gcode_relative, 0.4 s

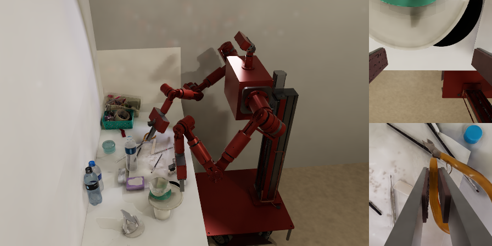R 541 -32 71, 49 16 -85, 30 -95 0, 9. L 393 410 135, -3 0 -100, 0 -100 0, 94. Camera 500 1558 1260, -9 -82 -56, -99 11 0

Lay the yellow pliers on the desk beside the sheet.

T1 G91 G1 X-38.0 Y-91.0 Z-0.4 A0.3 B-0.5 C-2.0 S0.0
